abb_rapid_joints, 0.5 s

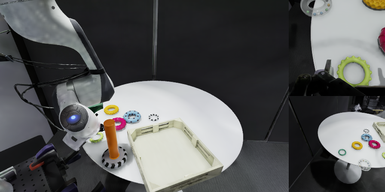R joints -10 16 5 -154 106 141 14, 389 66 45, 35 58 -73, 86 -52 0, 88. Camera 185 -484 536, 60 63 -49, 72 -69 0
MoveAbsJ [-9.7,16.4,4.9,-154.5,105.6,140.6,14.3], vmax, fine, tool0;
g_MoveTo 87.6;

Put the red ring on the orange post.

MoveAbsJ [-2.0,10.6,12.0,-149.5,95.0,149.4,34.6], vmax, fine, tool0;
